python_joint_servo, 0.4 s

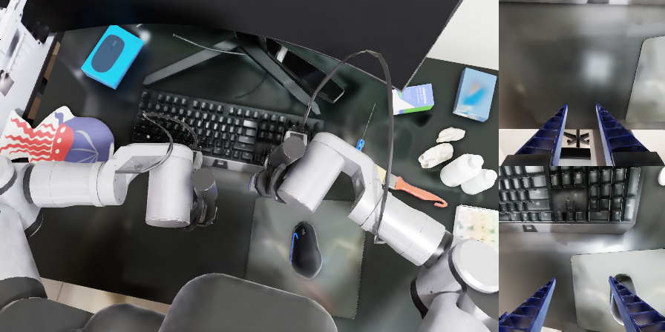R joints -66 -34 61 -95 -65 79 -25, 355 -16 95, 10 19 -98, 10 -98 -18, 79. L joints -49 52 -54 -124 63 95 8, 256 144 104, 1 -1 -100, 11 -99 1, 45. Camera 142 -13 1121, 24 6 -97, 26 -97 0
right.servo_j([-1.148, -0.599, 1.066, -1.666, -1.135, 1.385, -0.434])
right.gripper.move(0.079)
left.servo_j([-0.850, 0.912, -0.935, -2.171, 1.097, 1.664, 0.133])
left.gripper.move(0.045)

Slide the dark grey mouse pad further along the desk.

right.servo_j([-1.115, -0.656, 0.982, -1.498, -1.208, 1.238, -0.654])
right.gripper.move(0.103)
left.servo_j([-0.982, 0.735, -1.052, -2.091, 1.084, 1.679, -0.011])
